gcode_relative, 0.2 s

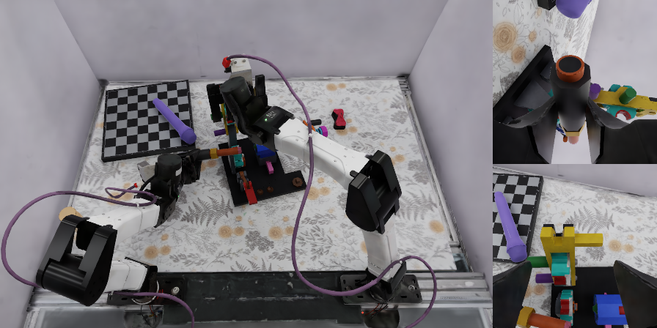R 444 67 254, 90 23 -38, 24 -97 0, 91. L 355 187 119, 88 -6 -47, 48 13 87, 30. Camera -181 24 963, 51 2 -86, 0 -100 -2

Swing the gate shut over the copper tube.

T1 G91 G1 X0.0 Y0.0 Z0.0 A0.0 B0.0 C0.0 S91.7
T2 G91 G1 X0.7 Y0.2 Z0.4 A0.1 B-0.2 C0.0 S16.5
